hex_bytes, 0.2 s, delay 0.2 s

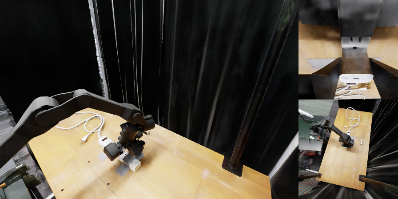R -130 471 432, -35 91 24, -61 -2 -79, 38. Camera 524, 0 43 90, 100 -1 0

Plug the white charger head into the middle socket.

8077F781B82D8007D9692
